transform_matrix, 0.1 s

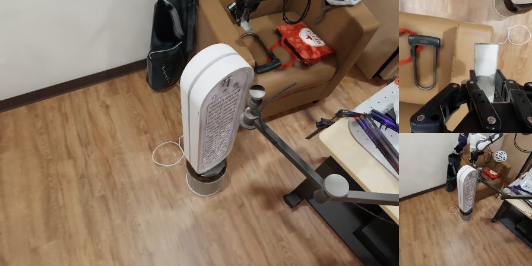R 624 302 186, -2 -4 -100, 10 99 -5, 31. Camera 13 938 946, 37 -27 -89, -57 -82 1
matrix: -0.994 0.105 -0.021 0.624 0.106 0.993 -0.043 0.302 0.017 -0.045 -0.999 0.186; gripper: 0.031

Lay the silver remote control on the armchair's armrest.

matrix: -0.985 0.171 -0.009 0.635 0.171 0.985 -0.011 0.294 0.007 -0.013 -1.000 0.146; gripper: 0.000
